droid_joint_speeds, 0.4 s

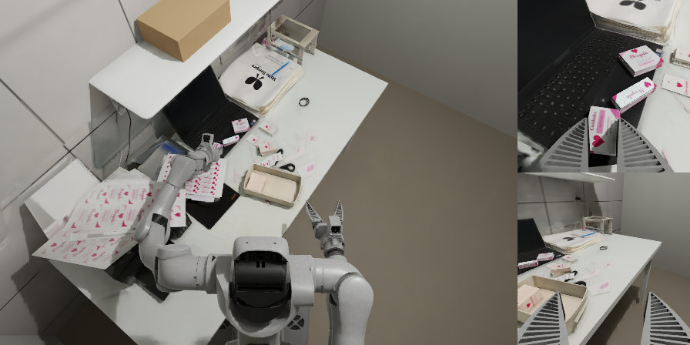R joints -128 6 7 -163 3 -17 9, 335 -250 204, 92 2 -38, 2 -100 -1, 119. L joints 25 36 25 -94 -62 57 26, 684 227 52, 66 -10 -74, -15 -99 0, 40. Camera -138 2 1374, 46 1 -89, 2 -100 0

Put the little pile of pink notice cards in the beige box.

[0.00, 0.00, 0.00, 0.00, 0.00, 0.00, 0.00, 0.01, 0.02, 0.00, -0.12, -0.16, -0.15, 0.16, 0.17, 0.82]
